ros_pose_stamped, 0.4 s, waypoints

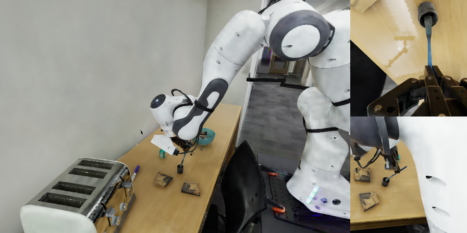R 517 -32 124, -16 -51 -85, 94 -35 4, 7. Camera 240 706 607, 39 -85 -37, -90 -43 2
pose: {position: {x: 0.5166, y: -0.0318, z: 0.1236}, orientation: {x: 0.792, y: 0.544, z: -0.217, w: 0.173}}
gripper: {position: 0.0065}

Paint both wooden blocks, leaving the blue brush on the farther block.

pose: {position: {x: 0.5227, y: -0.0327, z: 0.1434}, orientation: {x: 0.780, y: 0.554, z: -0.249, w: 0.153}}
gripper: {position: 0.0004}
